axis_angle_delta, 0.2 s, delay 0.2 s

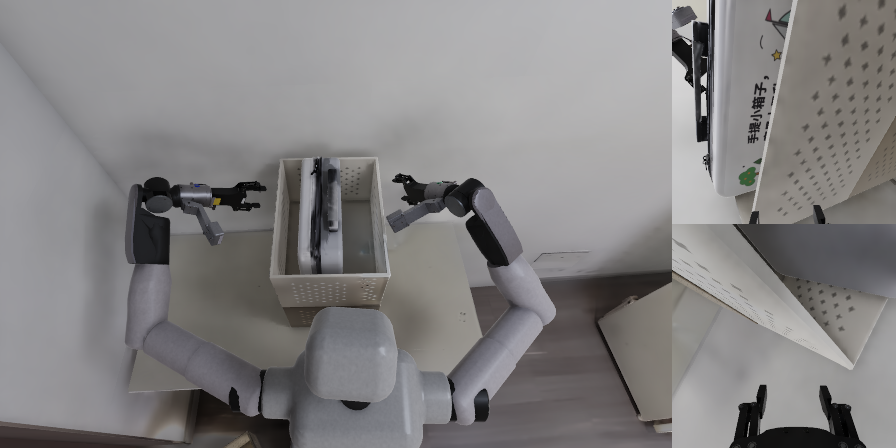R 548 -129 461, 63 41 -66, 47 48 74, 55. L 502 282 467, 38 -78 -49, -24 42 -87, 56. Camera -115 29 1286, 54 3 -84, 4 -100 -1

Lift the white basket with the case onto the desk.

right position: -1.5 2.6 3.8; rotation: -0.87 -0.15 0.48 24.8; gripper: 5.5
left position: -2.7 -2.5 3.3; rotation: 0.92 -0.34 -0.20 27.9; gripper: 5.5
